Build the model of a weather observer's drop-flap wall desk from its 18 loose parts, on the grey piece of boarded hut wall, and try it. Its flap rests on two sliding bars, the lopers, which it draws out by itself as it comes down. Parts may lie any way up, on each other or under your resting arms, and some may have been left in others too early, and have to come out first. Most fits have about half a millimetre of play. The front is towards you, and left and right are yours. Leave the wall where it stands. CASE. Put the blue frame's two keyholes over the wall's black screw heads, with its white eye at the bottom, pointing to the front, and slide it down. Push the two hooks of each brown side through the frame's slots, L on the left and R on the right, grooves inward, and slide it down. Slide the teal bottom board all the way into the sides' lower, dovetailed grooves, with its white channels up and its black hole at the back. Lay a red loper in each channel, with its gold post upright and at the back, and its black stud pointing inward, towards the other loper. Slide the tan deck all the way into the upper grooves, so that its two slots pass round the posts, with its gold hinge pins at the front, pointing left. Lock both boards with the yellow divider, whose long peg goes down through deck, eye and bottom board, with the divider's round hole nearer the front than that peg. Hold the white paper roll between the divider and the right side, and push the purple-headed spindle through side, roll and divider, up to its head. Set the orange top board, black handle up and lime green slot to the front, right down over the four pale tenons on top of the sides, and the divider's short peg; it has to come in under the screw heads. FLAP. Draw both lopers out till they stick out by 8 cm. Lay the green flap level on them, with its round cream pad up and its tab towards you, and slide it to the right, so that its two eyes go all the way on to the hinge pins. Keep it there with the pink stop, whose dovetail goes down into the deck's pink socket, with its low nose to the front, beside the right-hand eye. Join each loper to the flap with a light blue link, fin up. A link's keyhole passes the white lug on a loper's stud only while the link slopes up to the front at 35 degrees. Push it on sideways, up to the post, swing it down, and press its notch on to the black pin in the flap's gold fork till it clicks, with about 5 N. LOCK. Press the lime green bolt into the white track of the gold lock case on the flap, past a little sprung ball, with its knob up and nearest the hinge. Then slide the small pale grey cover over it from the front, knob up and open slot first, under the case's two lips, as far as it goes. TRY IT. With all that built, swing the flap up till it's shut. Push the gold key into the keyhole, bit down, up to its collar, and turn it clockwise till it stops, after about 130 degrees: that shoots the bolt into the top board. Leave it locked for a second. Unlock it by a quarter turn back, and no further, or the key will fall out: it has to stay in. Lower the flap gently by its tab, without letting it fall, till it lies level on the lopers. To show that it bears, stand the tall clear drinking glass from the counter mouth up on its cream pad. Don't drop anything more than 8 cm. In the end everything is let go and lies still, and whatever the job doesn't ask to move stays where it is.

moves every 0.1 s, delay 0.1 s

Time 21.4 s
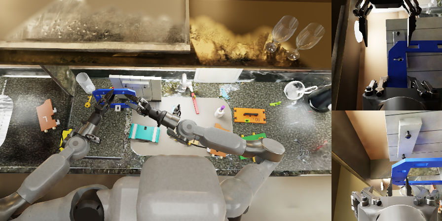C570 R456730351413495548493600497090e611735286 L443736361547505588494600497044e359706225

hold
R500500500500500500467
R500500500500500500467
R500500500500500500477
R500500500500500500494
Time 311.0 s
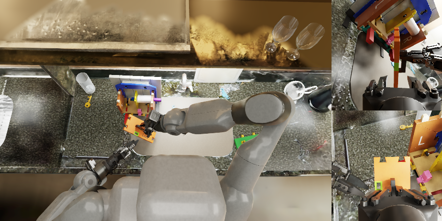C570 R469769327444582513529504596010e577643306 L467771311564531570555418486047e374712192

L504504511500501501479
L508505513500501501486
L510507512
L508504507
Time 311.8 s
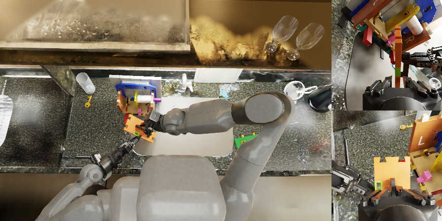C570 R469769327444582513529504596010e577643306 L472774318564532570556418486026e372720200

L503502504
L502501502
L502502502
L503503503
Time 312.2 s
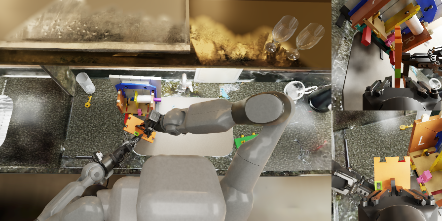C570 R469769327444582513529504596010e577643306 L473775320564532570556418486026e372723202

L503503503
L502502502e506509497
Le505506495
hold
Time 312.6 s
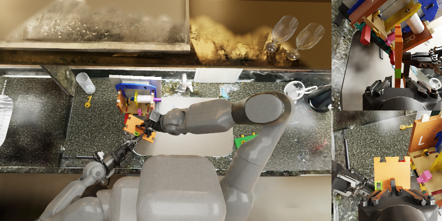C570 R469769327444582513529504596010e577643306 L474775320565532569555418486026e373725202

L499500501501500500475
L499501501501500500475
L499501500500500501486
L500500500500500500490
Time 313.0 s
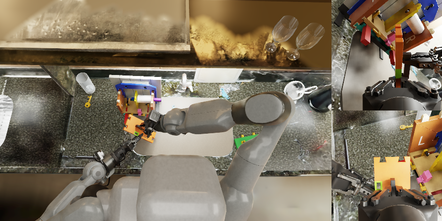C570 R469769327444582513529504596010e577643306 L474775321565531570555418486012e373726202

L500500500500500500490
L500500500500500500490
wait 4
R500500500500500500515
R500500500500500500515
R500500500500500500512
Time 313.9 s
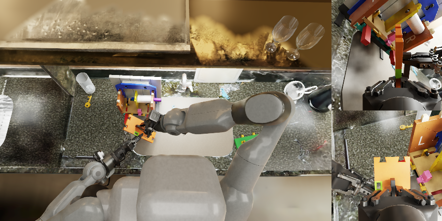C570 R469769327444582513529504596015e577643306 L474776321564532570555418486012e373726202

hold
hold
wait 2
R508489498
R515478496
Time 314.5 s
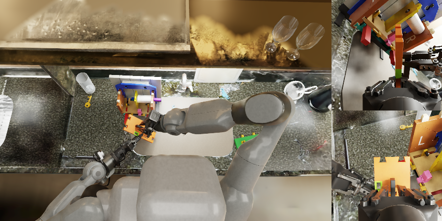C570 R469768327444582513529505596023e578642305 L474776321564532570556418486012e373726202

R518472498
R517471499
R510482500
R504493502
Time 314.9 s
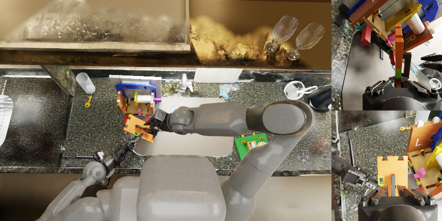C570 R475759325444582513529504596023e585637297 L474776321564532570556418486012e373726202

hold
hold
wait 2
L483485500496501501490
L466470500493501503490
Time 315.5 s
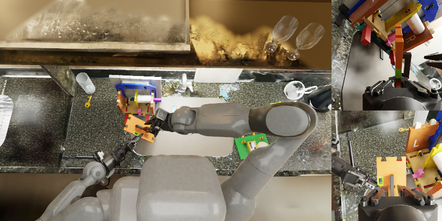C570 R476758325444582513529504596023e587637296 L473775320565533569555418487012e374725201

L463460506501497500490
L466459509507492495490
L473468510509489492490
L481472512511489491490
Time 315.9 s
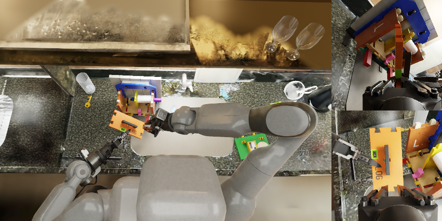C570 R476758325444582513529504596023e587637296 L459760323561528574553416489012e376715192

L489478513511490490490
L492481514511491489490
L497482516510492487490
L500483517510492487490
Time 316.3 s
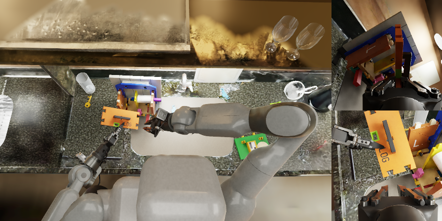C570 R476758325444582513529504596023e587637296 L454750329552507585542411481012e383722186

L506484520508494485490
L511485523506495483490
L518487525500499483490
L524490523495503484490
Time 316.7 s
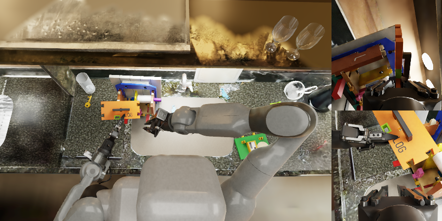C570 R476758325444582513529504596023e587637296 L456744338543488589523406476012e388737191

L516492514497503491490
L515496510494504494490
L517499511490506494490
L517494508493506495490
